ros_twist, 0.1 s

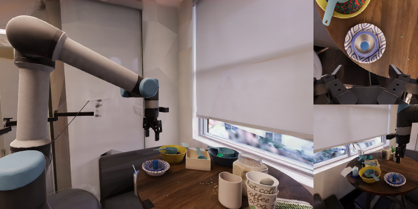R 486 164 192, -1 -1 -100, 15 -99 1, 85. Camera 163 -551 414, 44 89 -6, 90 -44 -1

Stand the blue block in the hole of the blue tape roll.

twist: {linear: {x: -0.005, y: 0.003, z: -0.004}, angular: {x: 0.00, y: 0.00, z: 0.00}}
gripper: {position: 0.085}
